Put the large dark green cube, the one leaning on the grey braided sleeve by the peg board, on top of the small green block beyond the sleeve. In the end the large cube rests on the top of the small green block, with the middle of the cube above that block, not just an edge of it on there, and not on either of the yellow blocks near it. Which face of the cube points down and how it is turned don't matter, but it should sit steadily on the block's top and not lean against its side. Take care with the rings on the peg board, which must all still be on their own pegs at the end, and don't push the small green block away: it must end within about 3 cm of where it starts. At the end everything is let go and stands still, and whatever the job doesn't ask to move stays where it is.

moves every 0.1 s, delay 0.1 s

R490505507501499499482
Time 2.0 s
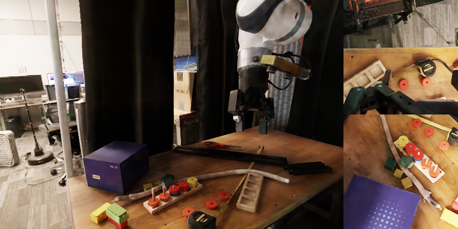C514 R546548381488593465415472455081e612461303

R481511514502498497482
R470517521502497496484
R463520527502496495494
R461519529502496495500
R460519532502497494500
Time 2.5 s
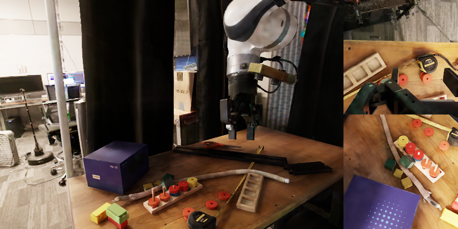C514 R539553385492594467416476452063e607461308

R460519533503497494500
R462518532503498494500
R462518532503498494500
R462519532503498493500
R464518532503497493500
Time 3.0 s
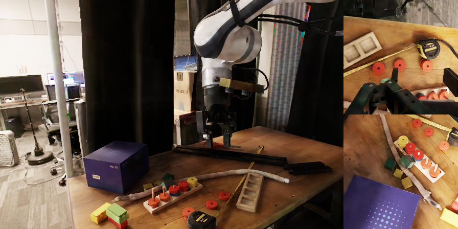C514 R525560393498595469417481447063e594462321

R463520533504497493500
R463521534504497493500
R464520533504498493500
R464521533504498493500
R463521533504497493500
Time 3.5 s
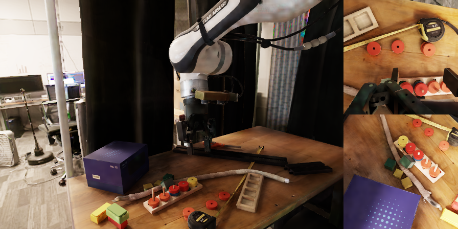C514 R513568402505596472419487443063e581467332

R464521533505497493500
R463522533505497493500
R463523533505498493500
R464523531504498493500
R466523530503499494500
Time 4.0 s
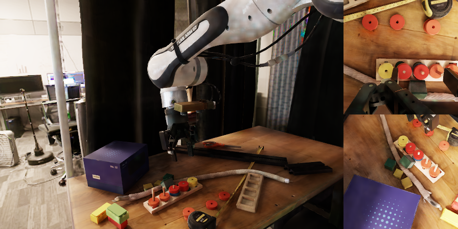C514 R500577411511597476421494439063e569475341

R470521527502499495500
R475518524501500495500
R480514520501500495500
R485509516501500496500
R488506513501500496500
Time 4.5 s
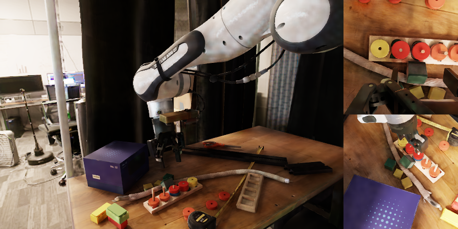C514 R491585419514597478422497437063e559484348

R490505510501501497500
R492504509501501497500
R493504508501501497500
R493504507501501497500
R493504506500501497500
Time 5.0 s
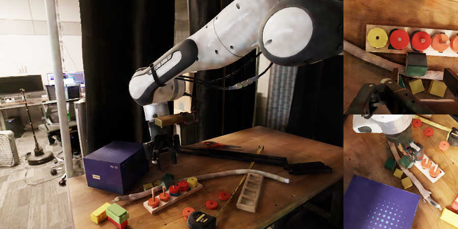C514 R487588422514597479422498437063e556489351

R494504506500501497500
R496502505500501497500
R498500504500501497500
R499498502500501497500
R500497502
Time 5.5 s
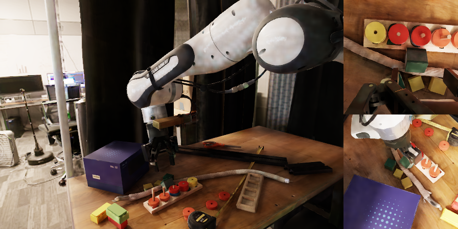C514 R485590423515597479423498437063e555492353

R500497502
R500498502
R500499502
hold
hold
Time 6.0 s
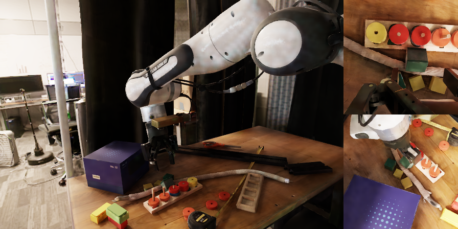C514 R485589423516596479422499437063e554492353

hold
hold
hold
hold
R500510498501503501500
R499520497502505501500
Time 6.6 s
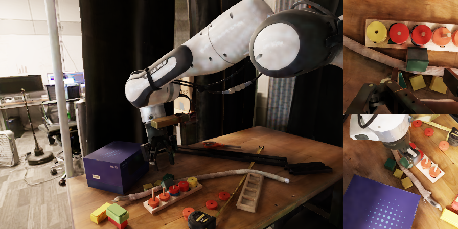C514 R485589423517596479422500438063e554493353

R499521497502504501500
R500525496501504502500
R501524495501503502500
R502522495501503503500
R501519494501503503500
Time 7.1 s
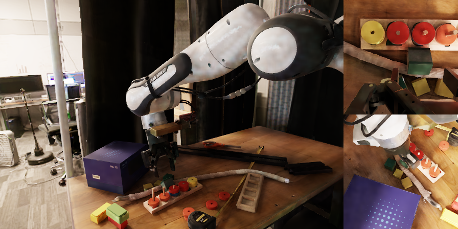C514 R485596423517596479419501441063e553494354

R501515494501503503500
R500510494501502503500
R499509494501502503500
R499509494500502503500
R500510493
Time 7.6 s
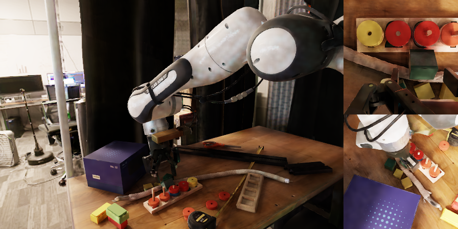C514 R486601423516597480418502442063e553495354

R500511493
R500510494500501503500
R499507495500501503500
R498505495500501503500
R498503496501501503500
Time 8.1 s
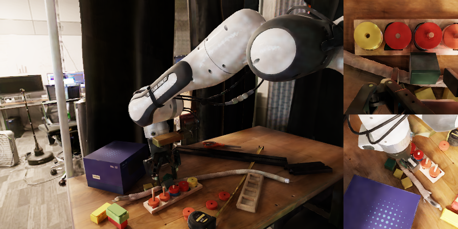C514 R487603422517596479418502442063e553495354

R498503496501501503500
R499503496500501503500
R500501495
R501499496
R501497497
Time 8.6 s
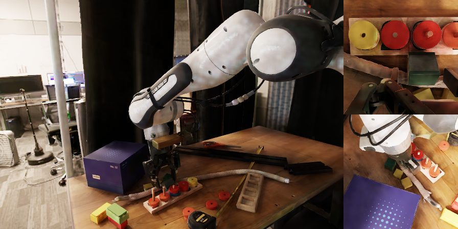C514 R486605421515597480418501443063e553495354

R502495498
R502496499
R501498500
hold
hold
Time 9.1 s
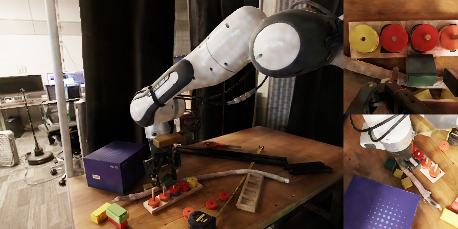C514 R486604421514597479417500444063e553493353

R500502501
R499502501
R499501502
R499501502
R499501502
R499501501
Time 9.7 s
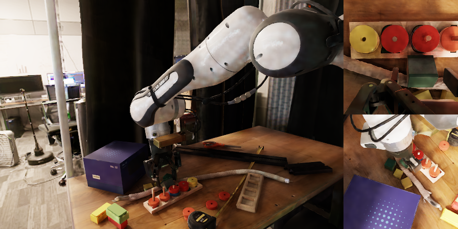C514 R486604421514597479418500443063e553493353

R499501501
R499501501
R499501501500500500460
R499501501500500500460
R499501501500500500460
R499501501500500500460
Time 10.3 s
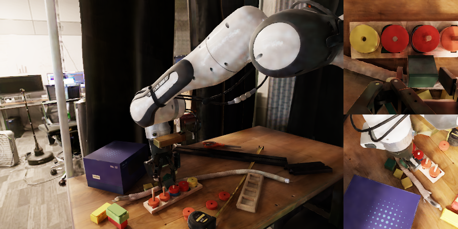C514 R487604421514597479418500443047e553493353

R499501501500500500460
R499501501500500500463
R499501501500500500463
R499501501500500500463
R499501501
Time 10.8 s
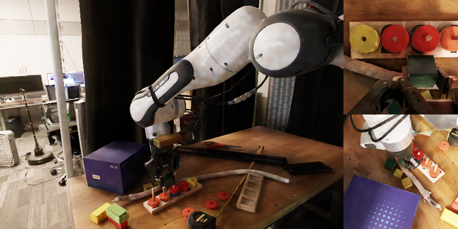C514 R486604421514597479418500443037e553493353

R499501501
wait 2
R499493501
R499485501
R499474501
R500465500
R503465501506500503490
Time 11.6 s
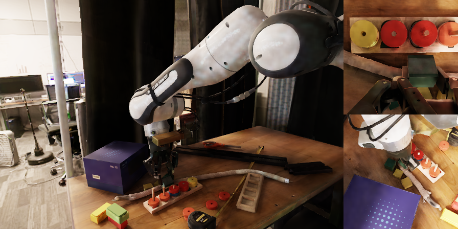C514 R485601422513597480418499443037e554493353

R505467502513501508490
R508473504518501511490
R514478502520500512490
R518484501521500512490
R520488501522500512490
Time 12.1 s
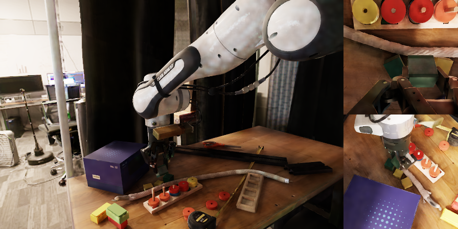C514 R481594429499600498417498444037e557486348

R521491501522500512490
R520493500521499512490
R518493494516499508490
R516493493513499507490
R513492493512500506490
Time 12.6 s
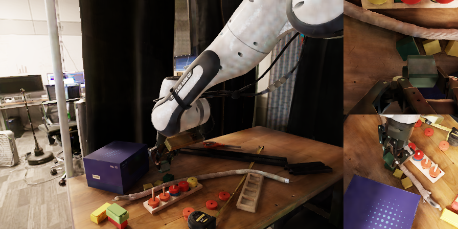C514 R483594435482596524418499443037e563479343

R511492494512500507490
R510493493510500506490
R509494492510500506490
R508494493510500507490
R507494492508500506490
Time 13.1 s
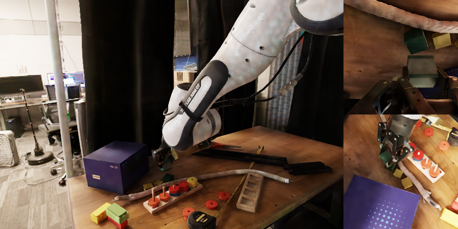C514 R484594438474589538418500443037e563478342

R507495489505500504490
R505495488
R504494488
R503494488
R503494488
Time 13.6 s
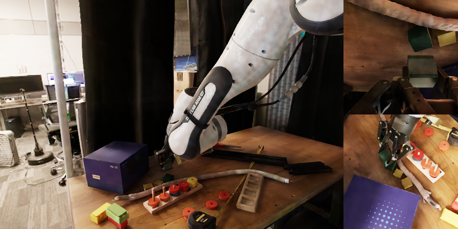C514 R485594439470585543418500443037e563478341

R504495488
R504495491
R503496494
R502497498
hold
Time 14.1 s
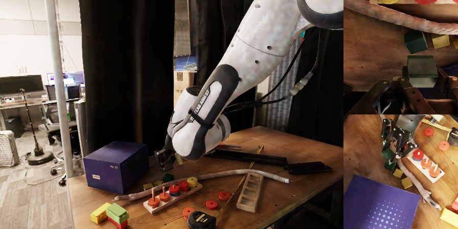C514 R486592436470585543418500443037e565476340

hold
R499502501
R499502501
R499502501
R499502501
R499502501
R499502501
R499502501
R499502501
R499508502
R499512503499500499490
R498514504
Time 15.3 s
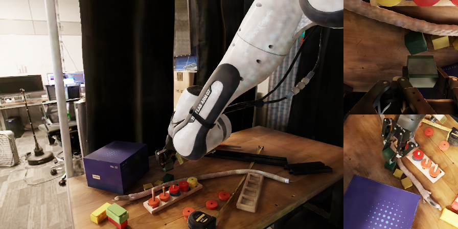C514 R486593436470585542418500443037e565476340

R497511505
R496509505
R496508506
R495508506
R495507506
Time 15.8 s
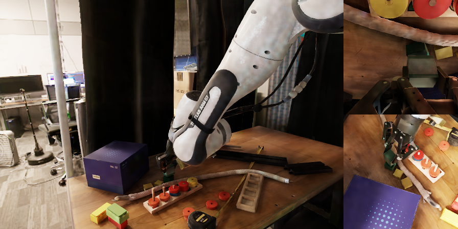C514 R487597435472587541418501443037e564477341

R495506506
R495506506
R495504506
R495502506
R495502505
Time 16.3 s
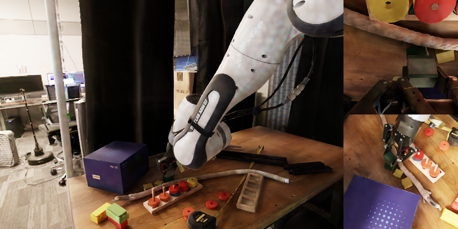C514 R487599435472586542418501443037e562478342

R496502505
R496502505
R496502505
R496502505
R498502504
R499502502
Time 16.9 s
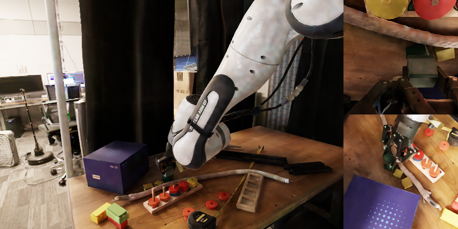C514 R486599436471586542418500443037e562479343

R500502501
R501502499
R501502499
R501502499
R501502499
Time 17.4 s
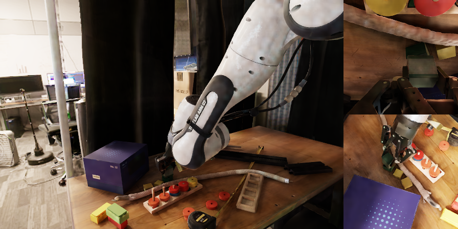C514 R486599437470586542418500443037e562479343

R501502499
R501502499
R501502499
R501502499
R501502499500500499520
R501502499500500499520
R501502499500500499520
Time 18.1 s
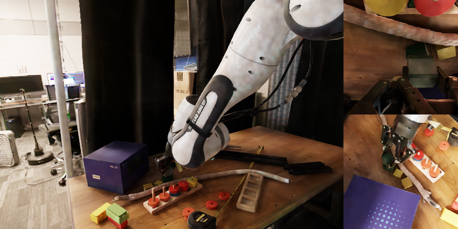C514 R486600437470586542418499443040e562479343

R500499499500500499513
R499493501
R498489502
R498489502
R500492500
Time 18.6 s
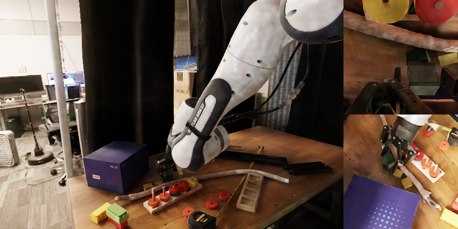C514 R486602437471586542418500443057e561480343

R501494498
R502497497
R502499497
R503501497
R504491495499500500525
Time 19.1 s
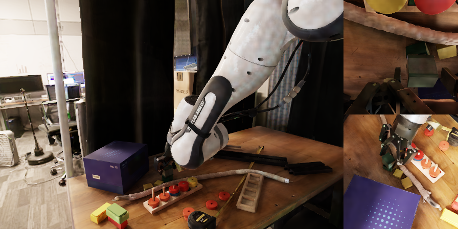C514 R485599437471586542418500443057e562479342

R506480493500500500525
R508462489500500500522
R510449485500500500514
R511446483499500500505
R512448482
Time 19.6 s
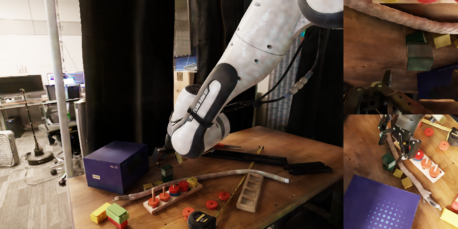C514 R486590436471586543418500443081e565475338

R511466486
R509483491
R506497495
R503503498
R501504500
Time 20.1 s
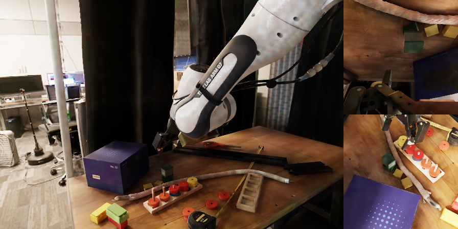C514 R489578432470586541418499443081e574469332

R500502501
R500501502
R499501502
R499501502
R499501502
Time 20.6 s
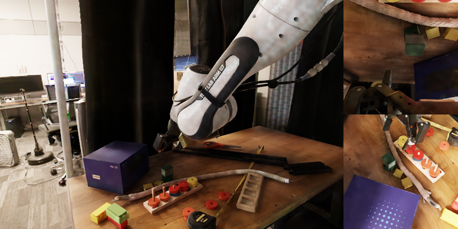C514 R489579432471586541418500443081e574469332

R499501502
R499501502
R499501502
R499501502
hold
hold
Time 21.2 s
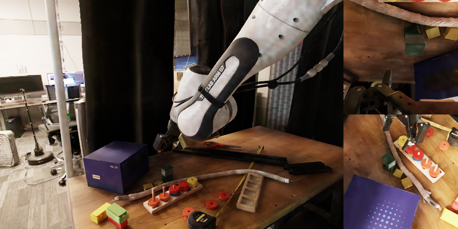C514 R489579432471586542418500443081e573469332

hold
hold
hold
hold
hold
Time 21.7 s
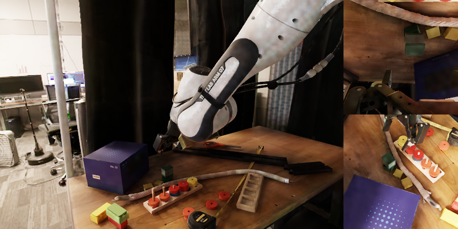C514 R489579432471586542418500443081e573469332

hold
hold
hold
hold
hold
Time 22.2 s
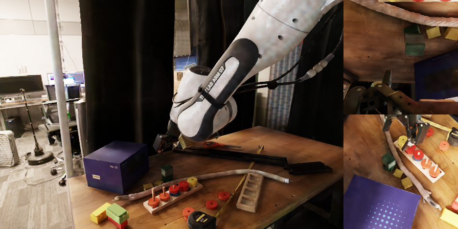C514 R489579432471586542418500443081e573469332

hold
hold
hold
hold
hold
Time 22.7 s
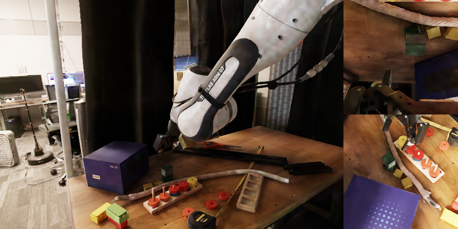C514 R489579432471586542418500443081e573469332

done
